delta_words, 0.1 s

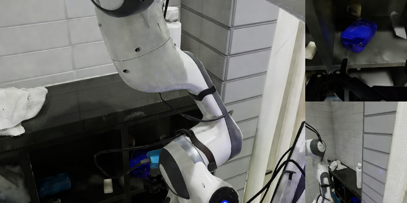R 31 661 712, -30 52 80, 93 0 36, 88. Camera 738, 0 51 86, 100 0 0

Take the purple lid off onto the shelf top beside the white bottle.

R left 12 down 4 away 45 tipaway 3 ccw 6 tipleft 2 close 1
